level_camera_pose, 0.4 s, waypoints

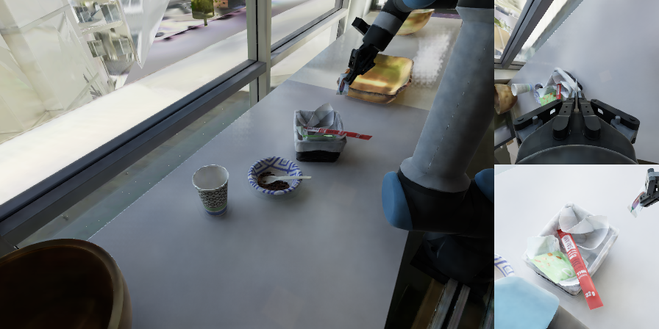R 319 379 839, -49 85 -20, 70 52 49, 4. Camera 561, -3 66 75, 100 4 0
R580595460451585480570552549004

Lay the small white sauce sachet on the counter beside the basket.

R589616468431572491571570511000
